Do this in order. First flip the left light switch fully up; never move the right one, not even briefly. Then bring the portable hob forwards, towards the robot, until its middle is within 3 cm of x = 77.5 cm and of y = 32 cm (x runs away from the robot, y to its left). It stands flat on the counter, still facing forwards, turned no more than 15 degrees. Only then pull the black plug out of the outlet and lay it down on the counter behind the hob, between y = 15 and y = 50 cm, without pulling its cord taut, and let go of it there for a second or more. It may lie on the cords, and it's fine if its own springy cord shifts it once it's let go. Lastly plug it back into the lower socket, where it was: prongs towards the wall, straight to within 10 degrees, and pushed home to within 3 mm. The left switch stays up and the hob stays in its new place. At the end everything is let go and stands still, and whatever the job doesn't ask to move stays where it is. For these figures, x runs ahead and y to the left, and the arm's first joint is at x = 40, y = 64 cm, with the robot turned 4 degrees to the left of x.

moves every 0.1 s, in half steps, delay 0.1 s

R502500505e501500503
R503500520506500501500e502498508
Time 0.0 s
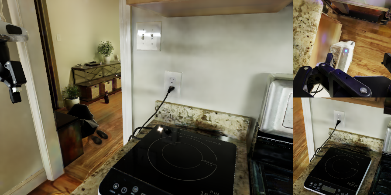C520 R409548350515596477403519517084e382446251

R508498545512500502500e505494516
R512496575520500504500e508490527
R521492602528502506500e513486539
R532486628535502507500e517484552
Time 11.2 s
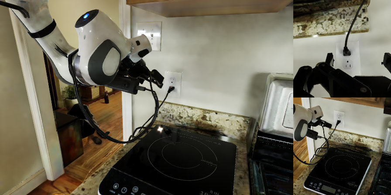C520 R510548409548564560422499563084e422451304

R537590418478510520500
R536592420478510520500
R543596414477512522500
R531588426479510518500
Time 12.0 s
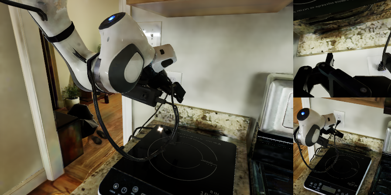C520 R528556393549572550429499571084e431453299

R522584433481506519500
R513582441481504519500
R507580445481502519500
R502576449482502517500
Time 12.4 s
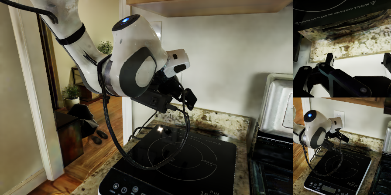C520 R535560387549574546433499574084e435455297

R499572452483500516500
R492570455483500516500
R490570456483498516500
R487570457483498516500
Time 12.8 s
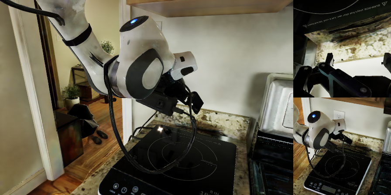C520 R539562384549576543435499576084e438456296

R487568457483498516500
R484568458483500516500
R480566462484498517500
R476564464485498515500
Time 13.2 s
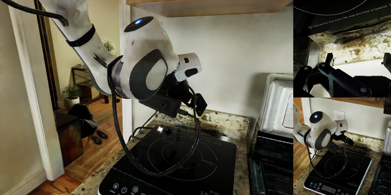C520 R541563382549577542435499576084e439457296

R475564466485498515500
R472562467485498515500
R472562467485498515500
R472562467485498515500
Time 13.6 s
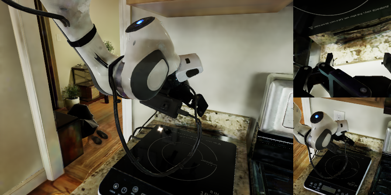C520 R542563382548577541436499576084e439457296

R474552472489498512500
R479536480494498508500
R482520486495498504500
R488506493
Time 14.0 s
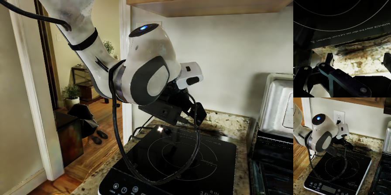C520 R540570379544582538435500576084e441458295

R492498498
R496494500
R496492498
R497492496
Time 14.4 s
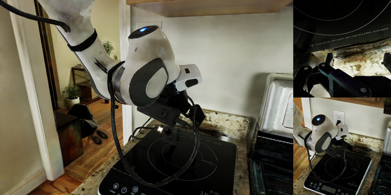C520 R539571378543582537434500575084e441458295

R497494496
R497496496
R499498497
hold
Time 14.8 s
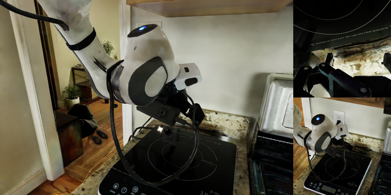C520 R538571378543582537434500575084e440458295

hold
hold
hold
R522512518491490509500
R542524536483480516500
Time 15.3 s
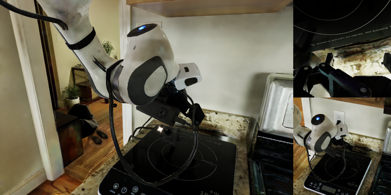C520 R538571378543583537434500575084e440458295

R546518541485482515500
R569522557487480516500
R581536566483476518500
R570534560489480517500
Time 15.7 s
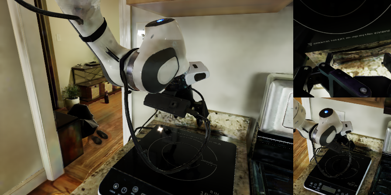C520 R541573380532590530427504568084e445461294

R577540564488478518500
R581550566483474523500
R572568556478476524500
R564584550473480524500
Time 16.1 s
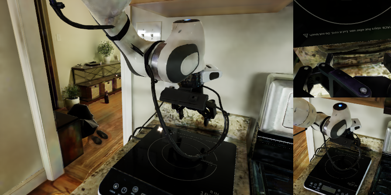C520 R547576386519596522419503558084e453470298

R548604537469484524500
R542616523465486522500
R539612507464488517500
R539604498466490513500
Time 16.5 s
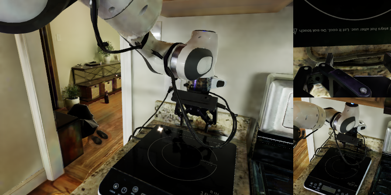C520 R548587389501600508413497550084e461486307

R537578486468494508500
R534556475472498506500
R529536470477502501500
R525526466479504500500
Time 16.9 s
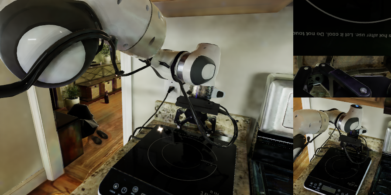C520 R547596388491599494412495546084e463501316

R519520460480506499500
R515518451478506499500
R510518444475508500500
R503516436474510502500
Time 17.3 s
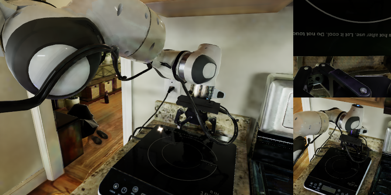C520 R547596388490599491412495548084e463505318

R499514429471510503500
R495514425470510505500
R491512418469510506500
R489510415468512508500
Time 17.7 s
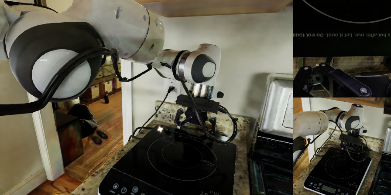C520 R546596387489599488413496549084e463507319

R488510412468512508500
R489508410468512508500
R491508411468514508500
R491508411468514508500
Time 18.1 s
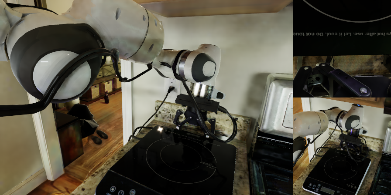C520 R545596385486598485413496549084e463508320

R491508411469514506500
R491508411470514505500
R487508409472516506500
R486506404472516506500
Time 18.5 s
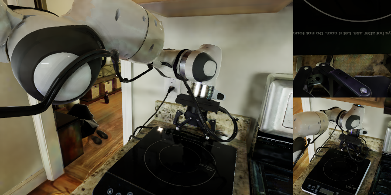C520 R544596383485597483414495550084e463508320

R482506398470518505500
R478506393470518505500
R475506389472520506500
R473506388474520506500
R473506388475520505500
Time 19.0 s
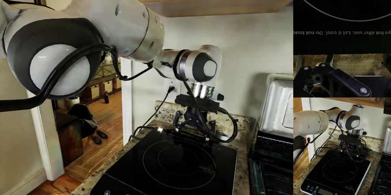C520 R543596380484597481414496552084e463506319

R471506389475520505500
R469504393478520504500
R469504393478520504500
R466504394478518504500
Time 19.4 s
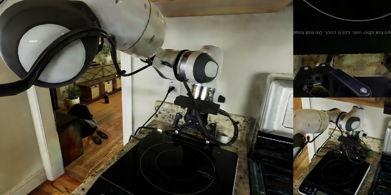C520 R542596376483596480416496554084e463501316

R465504395479518505500
R464504397479516505500
R462504396479516505500
R462504393479514505500
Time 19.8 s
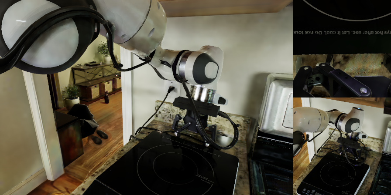C520 R540596373483596480416497555084e463496313

R462504393479514505500
R462504393479514505500
R462504393479514505500
R463504392480514503500
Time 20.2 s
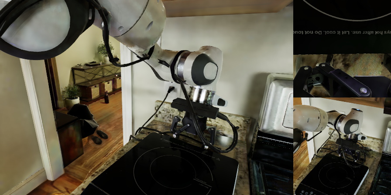C520 R538596369482596479417497555084e462492311

R463504392482512504500
R461502391482512504500
R460502388481512506500
R460502388481512506500
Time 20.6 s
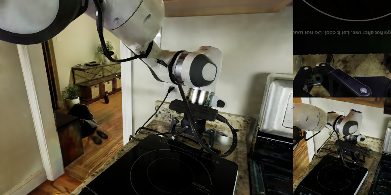C520 R537596366483596479417497556084e461488309

R462502389481512506500
R463502392482510504500
R500500500500500500500
hold
